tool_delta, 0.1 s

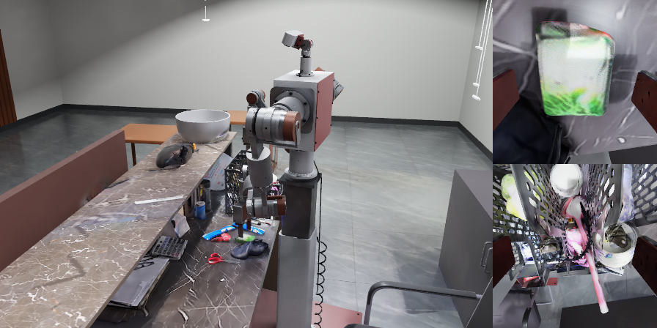R 27 748 2240, -2 100 1, 37 -1 93, 84. L -7 990 1799, 0 100 -1, 44 1 90, 76. Camera 1043, 0 34 94, 100 0 0

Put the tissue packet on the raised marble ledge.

L495502514500499499499
